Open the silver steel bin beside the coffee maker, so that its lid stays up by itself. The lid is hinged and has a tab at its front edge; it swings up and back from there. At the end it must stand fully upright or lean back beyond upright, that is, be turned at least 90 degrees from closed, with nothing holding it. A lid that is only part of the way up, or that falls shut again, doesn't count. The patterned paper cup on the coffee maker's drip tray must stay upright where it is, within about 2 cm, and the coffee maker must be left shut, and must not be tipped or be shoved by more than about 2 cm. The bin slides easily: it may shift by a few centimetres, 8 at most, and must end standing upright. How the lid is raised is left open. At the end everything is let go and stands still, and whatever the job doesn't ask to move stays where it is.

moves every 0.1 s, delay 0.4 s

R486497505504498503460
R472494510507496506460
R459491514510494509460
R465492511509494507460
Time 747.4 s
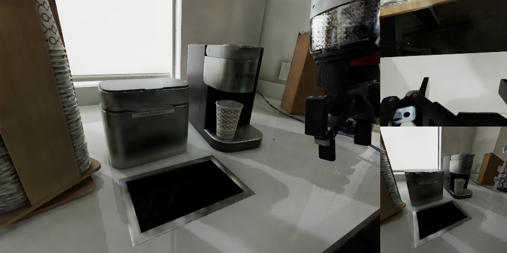C524 R566540316521596479409512461089e639432258

R463492513509494507460
R461492515511494508460
R455491518512493509460
R465494514509495507467
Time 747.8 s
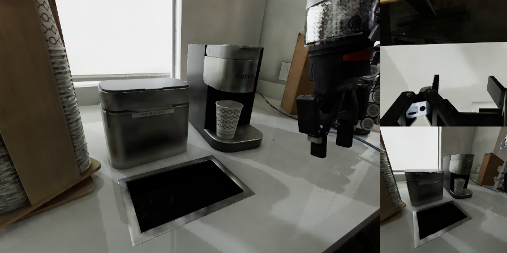C524 R560538318516598485409509459059e639432258

R463493514509495507477
R460493516510494508488
R454491518512494509500
R463493513509495507500
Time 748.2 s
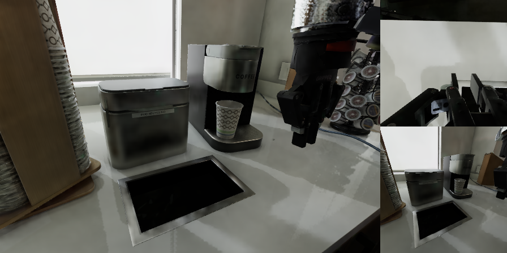C524 R549536321508600496411505454018e638432259

R462493513509495507500
R459493516510495508500
R453492518512494509500
R463494513509496507500
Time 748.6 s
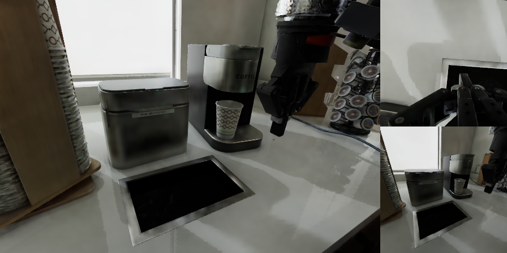C524 R538533325499600505414502449000e636432260

R462494514509496507500
R459493516510495509500
R453491519512494510500
R463494514509496508500
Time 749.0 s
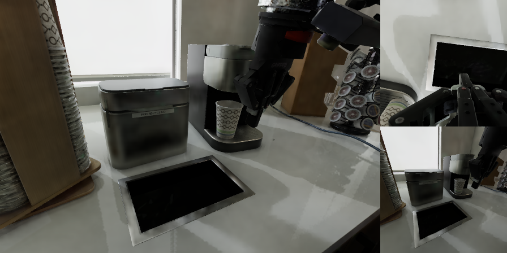C524 R527531329491598515417501444000e633432262

R462495516509496508500
R459494519509495509500
R454492522511494510500
R464495518508496508500
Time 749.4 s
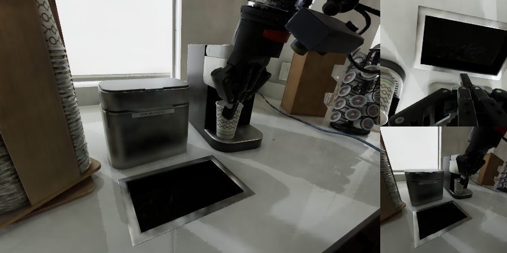C524 R516529333481595524420500439000e630432265

R462496519508495508500
R459495521509495509500
R456494522510494510500
R463496518508496508500
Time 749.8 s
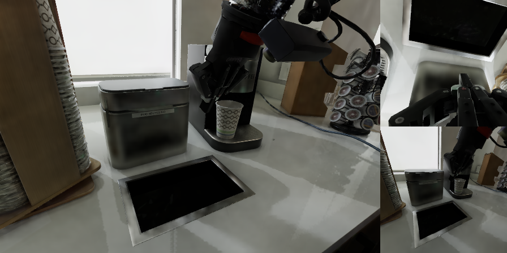C524 R506528337472591532424499435000e626433270

R467498517506496507500
R470498516506496507500
R473497516505496507500
R477498515505497506500
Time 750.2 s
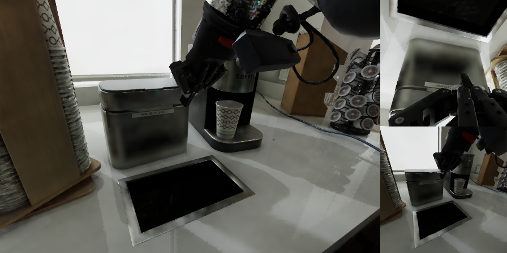C524 R494526343462584539428500431000e621434276

R480498514504498505500
R483498512503498505500
R485497511503498505500
R487497510503498504500
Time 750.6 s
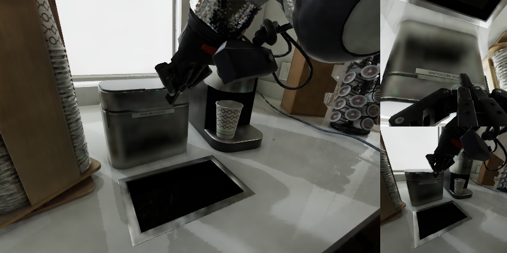C524 R487526346457580542431500428000e617436281

R487498509503498504500
R487498508502498504500
R489498506502499503500
R492498505
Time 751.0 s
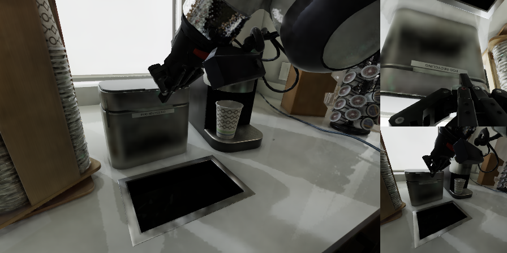C524 R484527349454577544432501427000e615437284

R493497503
R495497502
R496497501
R496497501
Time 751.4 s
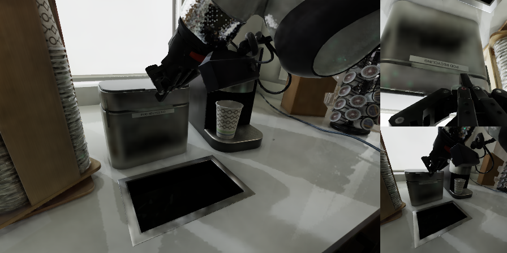C524 R482527351452575545433501426000e614438286

R497498501
R497499501
hold
hold
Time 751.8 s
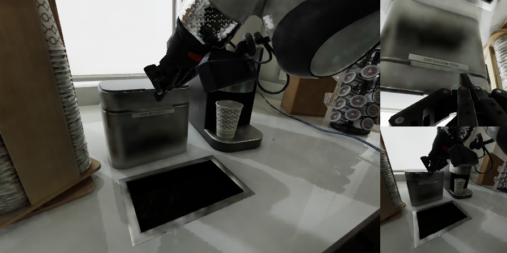C524 R481526351451575545433501426000e613438287

hold
hold
hold
hold
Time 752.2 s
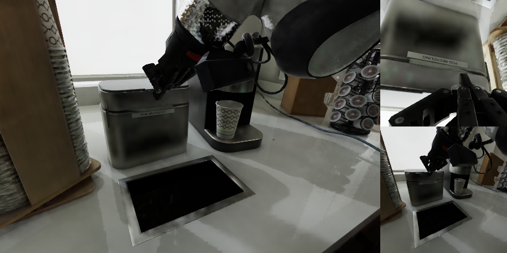C524 R481526351451574545433500426000e613438287

R499504510
R496509519500499500500
R494514528
R491518533499498500500
R489516531
R487512527
R487507522
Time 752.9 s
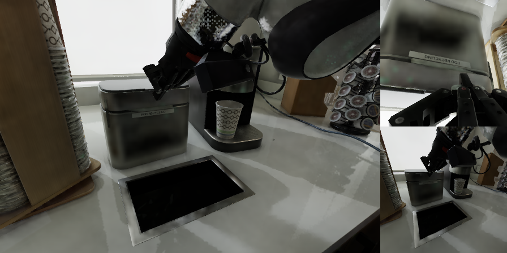C524 R480527355451574545433500426000e611440290

R488502517
R491498513
R494495511
R496491510
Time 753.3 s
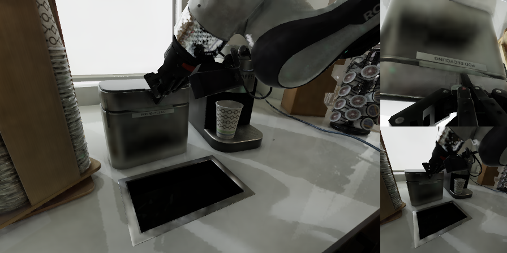C524 R478532362450575544433499426000e608443295

R497488509
R498486508
R499486507
R500486507
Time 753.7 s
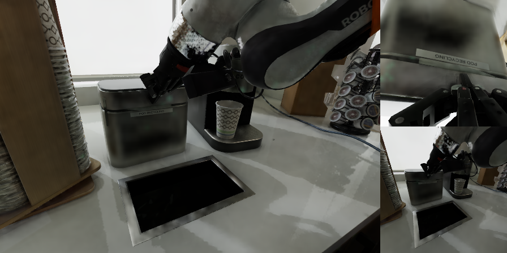C524 R475532365450574544434499425000e606445297

R501485506
R502483506
R502481506
R502478507
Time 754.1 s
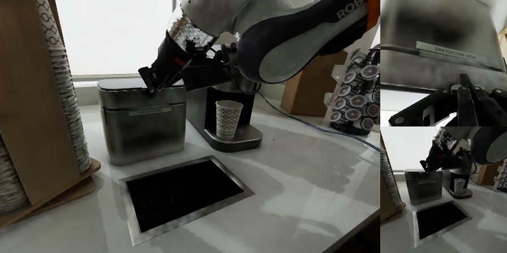C524 R474529366448573544434499425000e606445298

R502475508
R501471510501500498500
R499468511
R496464515501500499500
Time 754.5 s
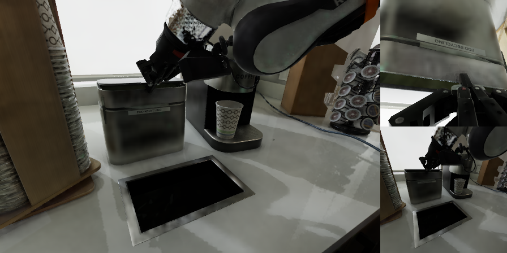C524 R473525368448573544434498425000e606445298

R492462519501500499500
R487463525501500499500
R481466530501500499500
R475475534500499500500
